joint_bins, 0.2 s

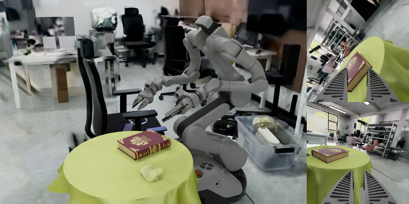R joints -73 -19 -12 -124 -1 -13 28, 486 32 84, 69 70 -20, 73 -67 17, 31. L joints 105 12 21 -149 52 41 16, 386 273 98, 91 32 -26, 2 -66 -75, 57. Camera 970 1691 748, -32 -88 -34, -94 34 0

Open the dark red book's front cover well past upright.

163 130 109 157 125 132 141 20 115 130 135 147 150 138 132 93
